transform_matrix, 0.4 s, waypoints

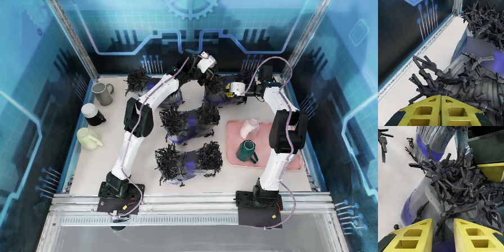R 467 -154 184, 30 84 -44, 80 2 60, 18. L 543 -68 209, 50 -71 -49, -82 -57 -1, 0. Camera -197 -9 963, 50 3 -86, 7 -100 0
right matrix: -0.515 0.801 0.305 0.467 0.537 0.024 0.843 -0.154 0.668 0.598 -0.443 0.184; gripper: 0.018
left matrix: 0.275 -0.818 0.505 0.543 -0.412 -0.575 -0.707 -0.068 0.869 -0.013 -0.495 0.209; gripper: 0.000

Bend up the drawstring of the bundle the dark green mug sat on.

right matrix: -0.498 0.807 0.318 0.476 0.554 0.014 0.832 -0.144 0.668 0.590 -0.454 0.176; gripper: 0.019
left matrix: 0.294 -0.818 0.494 0.541 -0.419 -0.575 -0.703 -0.066 0.859 0.000 -0.512 0.205
